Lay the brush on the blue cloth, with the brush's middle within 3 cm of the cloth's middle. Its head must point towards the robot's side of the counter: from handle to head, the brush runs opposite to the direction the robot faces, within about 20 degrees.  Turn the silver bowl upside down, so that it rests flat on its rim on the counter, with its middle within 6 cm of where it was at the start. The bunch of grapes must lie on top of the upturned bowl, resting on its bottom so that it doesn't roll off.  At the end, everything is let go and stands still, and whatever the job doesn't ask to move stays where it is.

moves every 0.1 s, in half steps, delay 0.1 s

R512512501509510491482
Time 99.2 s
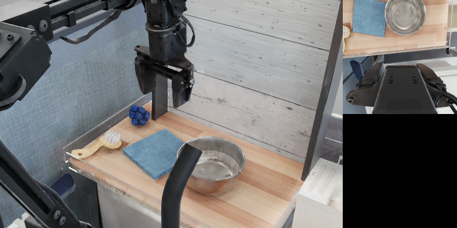C534 R492582379504600501425502566050

R522526499518522482482
R534542498521528477489
R538550495522528479500
R542558495522528479500
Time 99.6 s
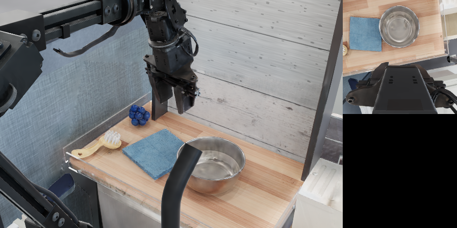C534 R498589380520597514436502577033

R540560495522528479500
R538562495520528479500
R536564496520528479500
R532564496518526480500
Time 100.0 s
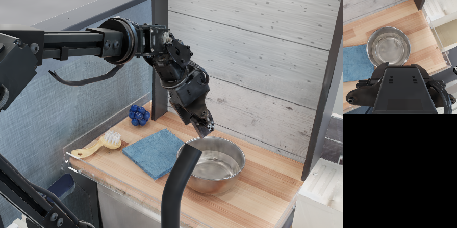C534 R507599381540588524453497588033

R526562495516524482500
R514544496509514491500
R506538497507510495500
R508534499511514491500
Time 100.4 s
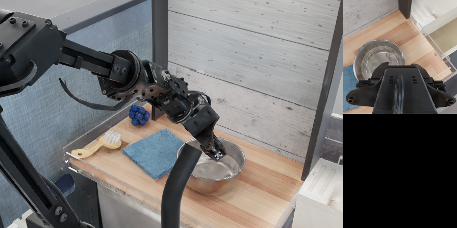C534 R513608381556579525468492594033

R504538498507510493500
R500534500503506496500
R498528498502504498500
R498522496506506497500
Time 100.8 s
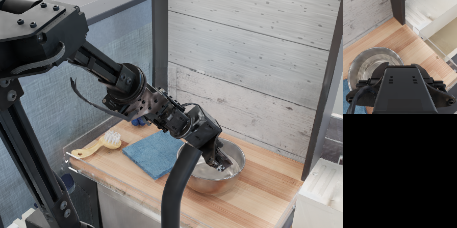C534 R515612382561575525472490596033

R499520494507508495500
R499522494505510493500
R499522492505510493500
R497520492503508496500
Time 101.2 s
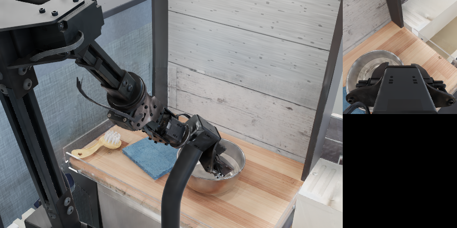C534 R516615382568569526479484596033

R497514492
R495510495
R495506493
R495506495
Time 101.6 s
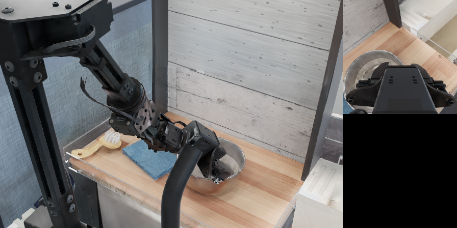C534 R516616382568568526480484597033

R497506494
R497504494
R497504494
R498502496
hold
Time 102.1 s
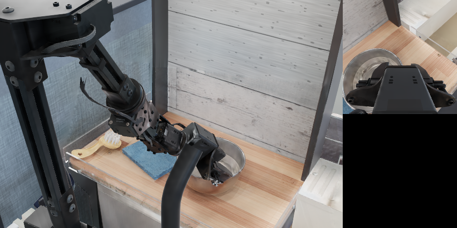C534 R515617381568569525480484597033

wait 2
R506508503
R511518507
R513524506
R513520506
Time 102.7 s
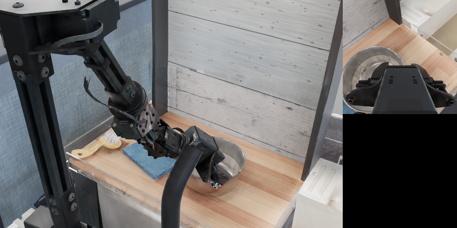C534 R516621382567570526478485596033

R514516502
R514514502
R513506505
R511506505
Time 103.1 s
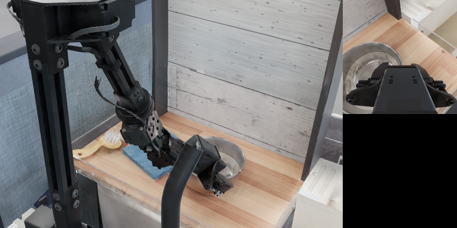C534 R517623382566570525478486597033

R510508503
R510512503
R508506503502502498468
R506500503502502498468
